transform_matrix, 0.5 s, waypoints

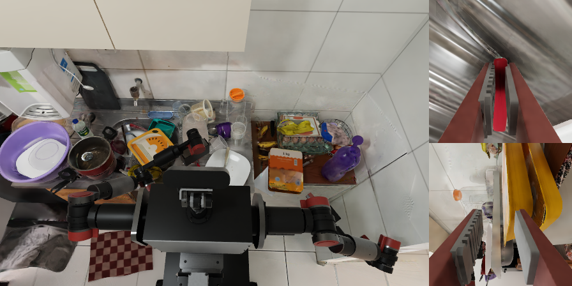R 212 -526 87, 85 52 -1, -1 1 -100, 24. L 369 57 134, 0 1 -100, 58 -82 0, 7. Camera -166 -41 1321, 48 0 -88, 2 -100 1
right matrix: 0.520 -0.012 0.854 0.212 -0.854 0.006 0.520 -0.526 -0.011 -1.000 -0.007 0.087; gripper: 0.024
left matrix: 0.817 0.576 0.000 0.369 0.576 -0.817 0.005 0.057 0.003 -0.004 -1.000 0.134; gripper: 0.007

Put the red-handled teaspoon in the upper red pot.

right matrix: 0.520 -0.012 0.854 0.212 -0.854 0.007 0.521 -0.526 -0.012 -1.000 -0.007 0.086; gripper: 0.023
left matrix: 0.821 0.570 0.000 0.372 0.570 -0.821 -0.002 0.059 -0.001 0.002 -1.000 0.149; gripper: 0.000
